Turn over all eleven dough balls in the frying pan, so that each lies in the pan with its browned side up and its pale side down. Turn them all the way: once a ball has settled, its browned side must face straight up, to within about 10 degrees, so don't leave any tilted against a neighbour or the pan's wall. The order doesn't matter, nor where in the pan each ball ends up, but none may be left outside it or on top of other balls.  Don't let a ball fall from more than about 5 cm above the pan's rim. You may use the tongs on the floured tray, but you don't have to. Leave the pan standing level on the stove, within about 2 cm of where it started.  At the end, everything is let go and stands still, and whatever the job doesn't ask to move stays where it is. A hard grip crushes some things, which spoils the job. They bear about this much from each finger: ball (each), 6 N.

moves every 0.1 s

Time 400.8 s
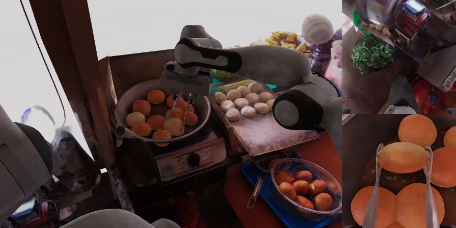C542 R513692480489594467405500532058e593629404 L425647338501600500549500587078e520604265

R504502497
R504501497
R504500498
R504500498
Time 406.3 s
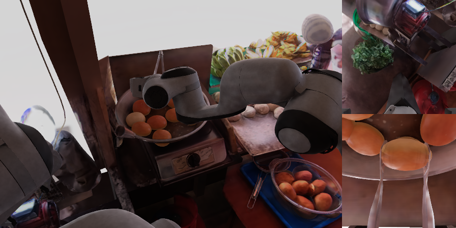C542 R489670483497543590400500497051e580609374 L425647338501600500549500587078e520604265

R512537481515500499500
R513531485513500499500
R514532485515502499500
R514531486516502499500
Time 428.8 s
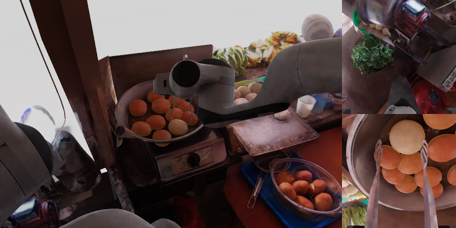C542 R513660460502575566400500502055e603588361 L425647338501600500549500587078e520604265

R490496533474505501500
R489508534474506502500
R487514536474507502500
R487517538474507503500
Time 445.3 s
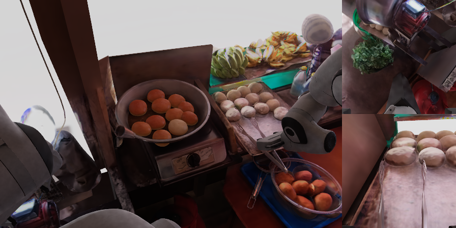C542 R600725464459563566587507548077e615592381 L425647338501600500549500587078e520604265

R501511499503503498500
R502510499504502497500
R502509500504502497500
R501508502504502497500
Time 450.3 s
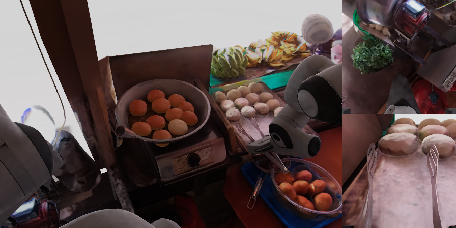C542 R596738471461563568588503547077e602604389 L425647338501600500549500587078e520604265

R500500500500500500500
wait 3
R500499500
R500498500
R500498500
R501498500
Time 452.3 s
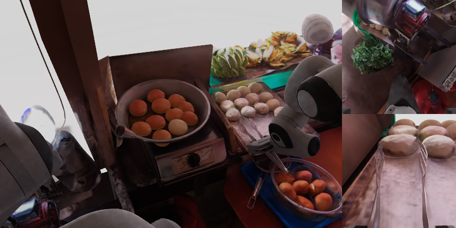C542 R596738471462563568588503547055e602604389 L425647338501600500549500587078e520604265

hold
hold
hold
hold
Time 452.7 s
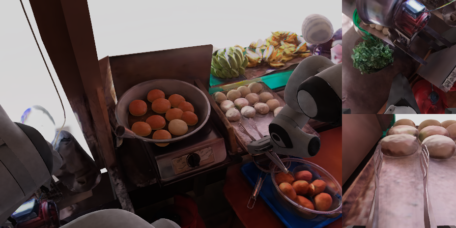C542 R596738471462563568588503547055e602603389 L425647338501600500549500587078e520604265

hold
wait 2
R501489499
R501478498
R502456497
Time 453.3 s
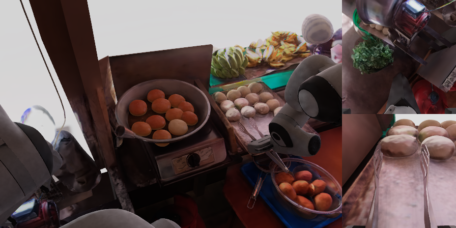C542 R596736471462564567588502547055e603602387 L425647338501600500549500587078e520604265

R502436495
R501424492495499502500
R500418489491497504500
R498426489487496504500
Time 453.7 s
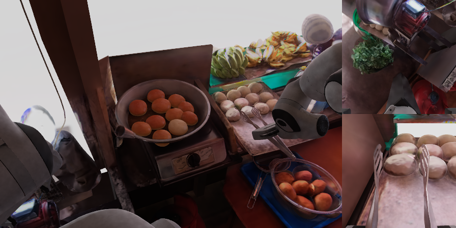C542 R597720471462568563587505548055e610593379 L425647338501600500549500587078e520604265

R496437490487495505500
R495453490486495504500
R496465491486495503500
R497472491486495502500
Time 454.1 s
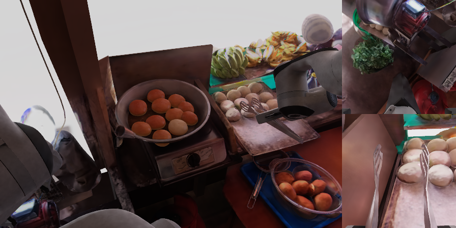C542 R595701470456576548584516552055e621585367 L425647338501600500549500587078e520604265

R496473491486495502500
R494471491485493503500
R491467490483492504500
R488462490481490503500
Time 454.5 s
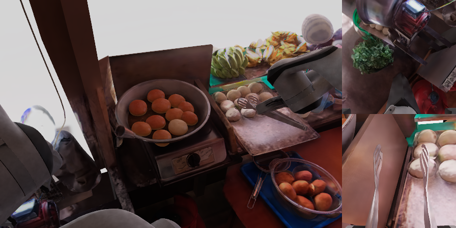C542 R592692468454583531580524555055e626583362 L425647338501600500549500587078e520604265

R486458491480488502500
R478454495481485500500
R471452500483483498500
R461454505487480495500
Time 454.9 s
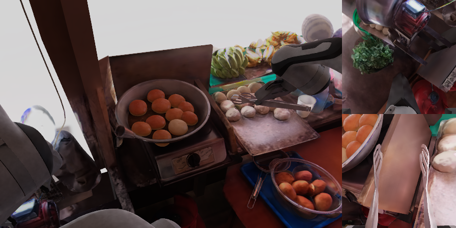C542 R585678466452587508571534562055e630582358 L425647338501600500549500587078e520604265

R453456508491478493500
R451465510496479492500
R450475512499481492500
R454484513500483492500
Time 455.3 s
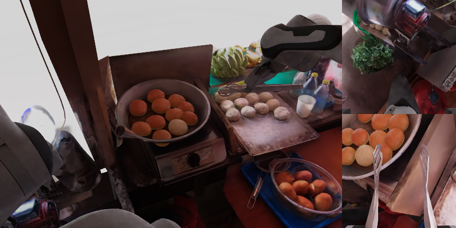C542 R571665466457590496559531574055e628582359 L425647338501600500549500587078e520604265

R456488514502484491500
R456488514503484491500
R458488514503484492500
R456488513503484493500
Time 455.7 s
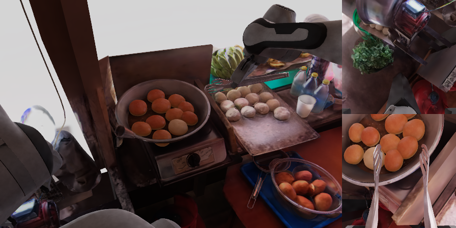C542 R559660468465593495549523584055e622584363 L425647338501600500549500587078e520604265

R455488514504484493500
R457489514504484493500
R455490514505483492500
R454490514505483492500
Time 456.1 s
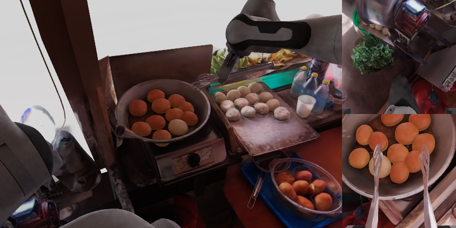C542 R546655470471596497538514591055e616586366 L425647338501600500549500587078e520604265

R454491514505482493500
R453491515504482493500
R454492515504482493500
R457493516504483493500
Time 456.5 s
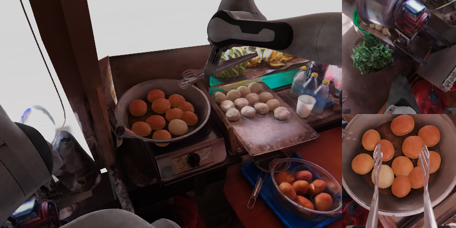C542 R533650472477597500525506597055e609589370 L425647338501600500549500587078e520604265

R465496514503486494500
R470498513501488494500
R476500511500490495500
R479500511500490495500
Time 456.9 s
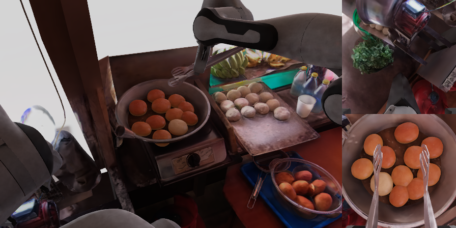C542 R524648473481598502516502599055e603593374 L425647338501600500549500587078e520604265

R482500510500491496500
R484501508500492496500
R486502507499493497500
R487503506499493497500
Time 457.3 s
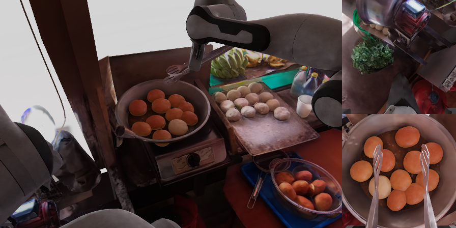C542 R520647475483599502512500599055e600596376 L425647338501600500549500587078e520604265

R488503506499493497500
R489503506499493497500
R490504506499494497500
R493505505498495497500
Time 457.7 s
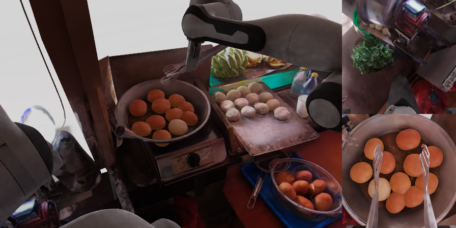C542 R517646475484599503510499600055e598598378 L425647338501600500549500587078e520604265

R495505504498495498500
R497506504498496498500
R498506504498496498500
R499506503498496498500
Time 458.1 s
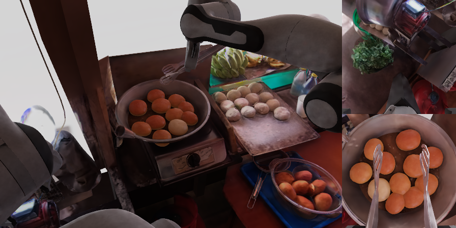C542 R517646475485599503509499600055e597599378 L425647338501600500549500587078e520604265

R499506503498496498500
R499505504499497499500
R500504504
R501502504
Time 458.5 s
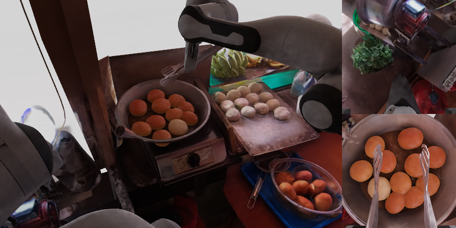C542 R516647476487599501506499600055e596600380 L425647338501600500549500587078e520604265

R501500502
hold
R500498498
R500499498
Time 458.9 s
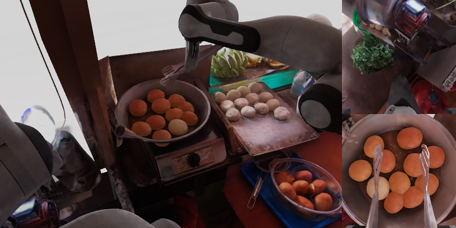C542 R516647477486599501506500600055e596600380 L425647338501600500549500587078e520604265

R500499498
R500500498
R501500498
R501500498
R501500498
R501500498
R501500498
R501500498
R501500498
R501500498
R501500498
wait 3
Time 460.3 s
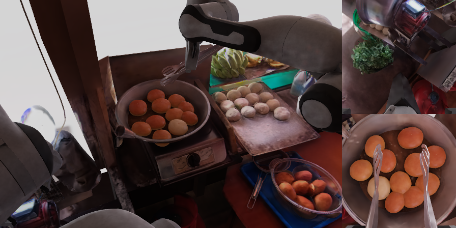C542 R517647476486599501506500600055e596600380 L425647338501600500549500587078e520604265

hold
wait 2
R498500501
R500504500500498500500
R503508498500496499500
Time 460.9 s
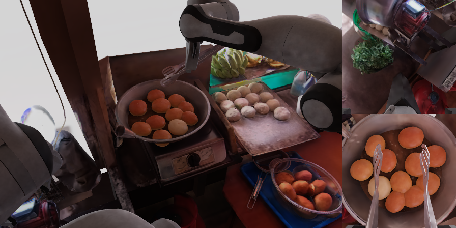C542 R517648476487599500505500600055e596600380 L425647338501600500549500587078e520604265

R509520495500491498500
R515529493500487498500
R520537490500483498500
R524541487501482498500
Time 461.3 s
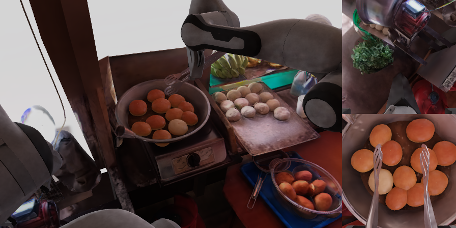C542 R520656475488599498493501600055e598599379 L425647338501600500549500587078e520604265

R519529489501486498500
R519529488501486498500
R518527488501485498500
R515522491502487498500
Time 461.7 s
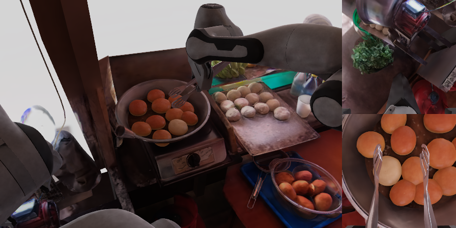C542 R525666471489599496480502598055e600596377 L425647338501600500549500587078e520604265

R515522492502488498500
R513519493502489498500
R512517494502489498500
R511514495502490497500
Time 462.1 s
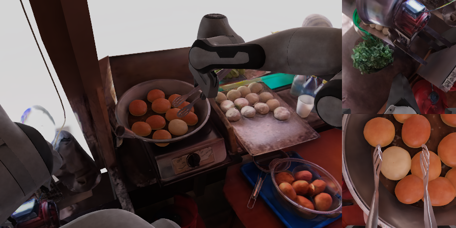C542 R528673469490599495471502596055e601595375 L425647338501600500549500587078e520604265

R508509498502493498500
R506506499502495498500
R505505500502495498500
R504506501502495498500
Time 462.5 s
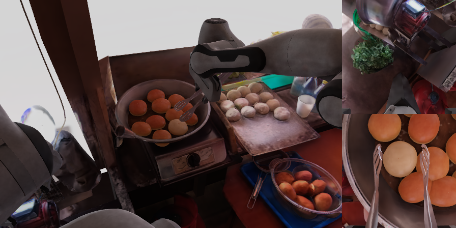C542 R530676468491599495467502594055e601595375 L425647338501600500549500587078e520604265

R504507501502496498500
R504508501502496498500
R504507502502496498500
R503504502502497498500
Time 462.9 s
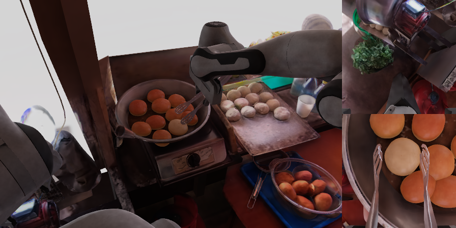C542 R530678467492600495465502594055e601595375 L425647338501600500549500587078e520604265

R502501503502497499500
R501500504502497499500
R501499504502498499500
R501499503502498499500
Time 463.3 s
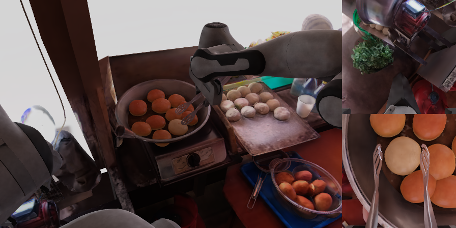C542 R531679467492600496464501593055e601595375 L425647338501600500549500587078e520604265

R501499503
R501499502
hold
hold
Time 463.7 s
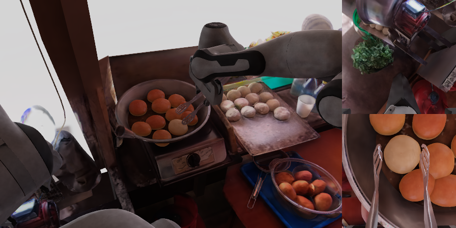C542 R531679468493600497463500593055e601595375 L425647338501600500549500587078e520604265

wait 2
R499501506499495502500
R499503511498489504500
R498505516497486506500
R496507520495486508500
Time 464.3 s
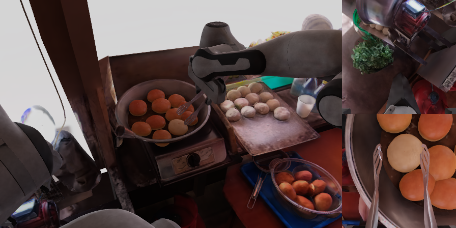C542 R532678469492600496452499588055e601595376 L425647338501600500549500587078e520604265

R491517516495491507500
R486528510495495505500
R482536504496499504500
R479540501496500503500
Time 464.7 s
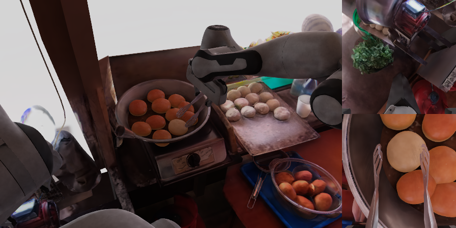C542 R531684471490599494447500585055e600597378 L425647338501600500549500587078e520604265

R481535501497501503500
R485530501497501503500
R488521502497501504500
R490514501497501504500
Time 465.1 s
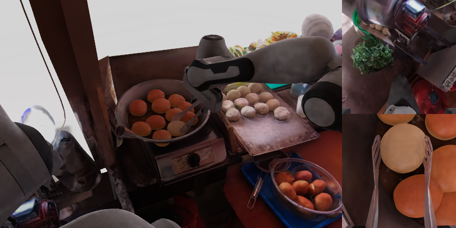C542 R528691470490599493446500584055e597600380 L425647338501600500549500587078e520604265

R491509502498502504500
R492506502498502504500
R492506501498502503500
R493506501497502503500
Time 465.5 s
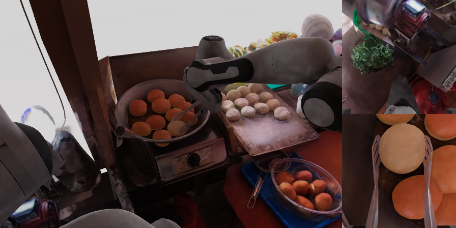C542 R528692470489599493446500584055e597600381 L425647338501600500549500587078e520604265

R493506501497502503495
R494506502498501503495
R495504503499500502495
R497503503499500501495
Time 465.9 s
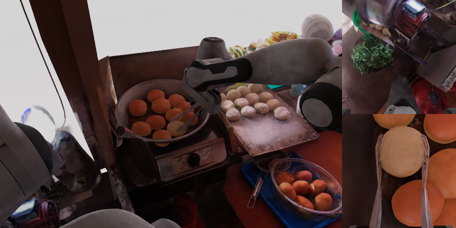C542 R527694470487599492447500585049e596601381 L425647338501600500549500587078e520604265

R498500503500500500495
R499500503500500500495
R500500502500500500495
R501500501500500500495
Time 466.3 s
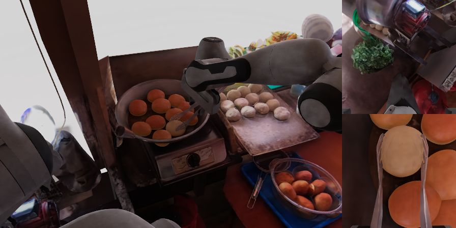C542 R526694470486599492447500585048e596601381 L425647338501600500549500587078e520604265

R499483499502500495509
R497466497505500490500
R494446495509500483500
R491431491513500478500e499489480
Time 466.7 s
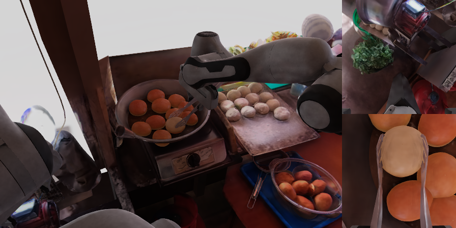C542 R524687471495600496446501584048e595601380 L425647338501600500549500587078e520604265

R489430489515498477500e497490480
R489435489516495478500
R490454491516491479500
R491471493516489480500
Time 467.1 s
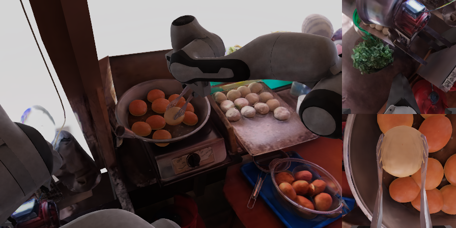C542 R519669468514598511438500579048e593600375 L425647338501600500549500587078e520604265

R491483494516487480500
R491488494517487481500
R491489494518486482500
R491489493518485483500
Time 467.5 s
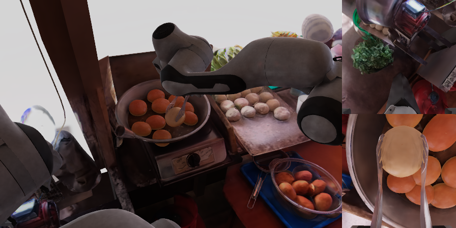C542 R514667465527592528426501568048e589600372 L425647338501600500549500587078e520604265

R491488492519485484500
R492489490520484485500
R494491488521484486500
R496493485521484488500
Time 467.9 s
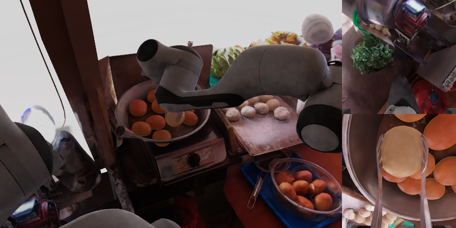C542 R509665463533583546417502556048e587600368 L425647338501600500549500587078e520604265

R499493482522483489500
R502492479522483491500
R504492476522484492500
R506493474522485493500
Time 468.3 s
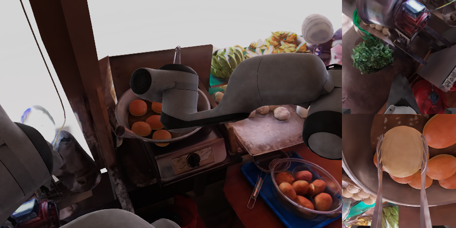C542 R505665459532565569408502540048e586598363 L425647338501600500549500587078e520604265

R507507474523488493500
R507520474523491493500
R507522478519494495500
R505527480520496495500
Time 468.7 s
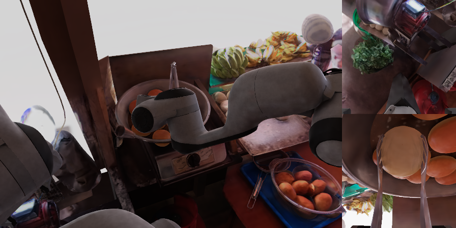C542 R505672452530548582406502533048e586598358 L425647338501600500549500587078e520604265

R503529483522498495500
R502521487519498496500
R499522486520498495500
R497520485521498494500
